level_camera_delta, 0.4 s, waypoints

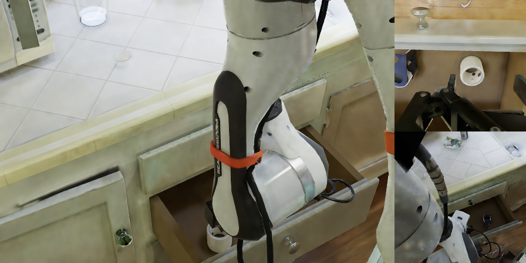R 78 937 653, -3 99 12, -86 3 -51, 74. Camera 757, 0 73 68, 100 0 0

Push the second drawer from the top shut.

R534493445495502489499
